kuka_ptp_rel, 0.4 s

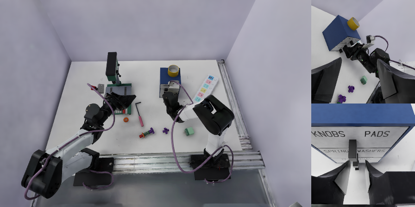R joints 38 105 41 39 39 16, 398 -119 74, 94 -6 -32, -6 -100 1, 31. L joints -23 57 17 45 16 -51, 278 105 245, 77 -63 10, -46 -45 76, 76. Camera -184 -2 954, 51 -2 -86, -3 -100 1

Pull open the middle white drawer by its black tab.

R: PTP_REL {A1 0.09, A2 0.16, A3 0.12, A4 -0.03, A5 0.33, A6 0.11}
R: GRIP(30.4)
L: GRIP(76.3)
